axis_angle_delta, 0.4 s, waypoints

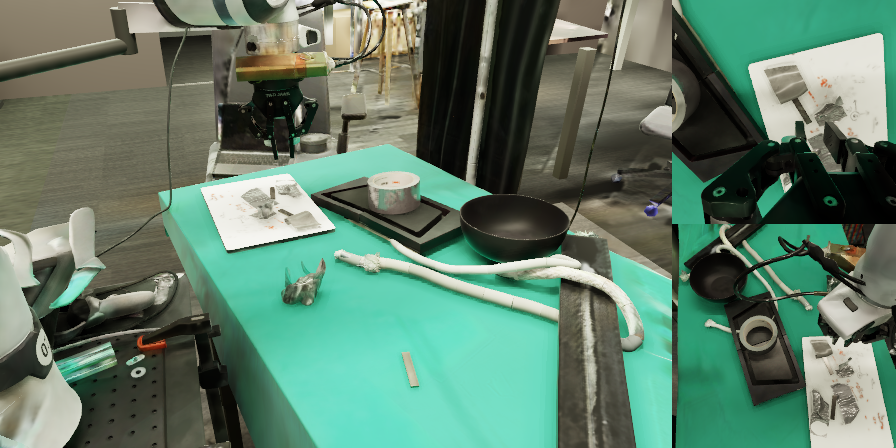R 381 385 133, 4 -7 -100, -99 12 -5, 20. Camera 260 -487 493, 21 84 -50, 97 -24 0

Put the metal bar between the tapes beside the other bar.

position: -1.5 12.2 -2.0; rotation: 0.24 0.97 0.09 1.4; gripper: 2.1
